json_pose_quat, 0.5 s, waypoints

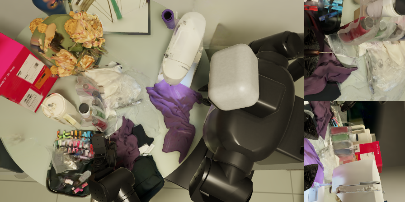R 137 -129 171, 92 39 -6, 38 -92 -12, 43. L 420 252 142, 26 -49 -83, -86 -52 3, 9. Camera 192 287 1258, 12 -26 -96, -90 -43 0
{"right": {"position": [0.137, -0.129, 0.171], "rotation": [0.175, -0.721, -0.102, -0.663], "gripper": 0.043}, "left": {"position": [0.420, 0.252, 0.142], "rotation": [0.155, 0.836, -0.466, 0.243], "gripper": 0.009}}

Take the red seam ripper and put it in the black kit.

{"right": {"position": [0.133, -0.182, 0.181], "rotation": [0.054, -0.707, -0.168, -0.684], "gripper": 0.053}, "left": {"position": [0.447, 0.300, 0.131], "rotation": [0.103, 0.820, -0.523, 0.206], "gripper": 0.000}}
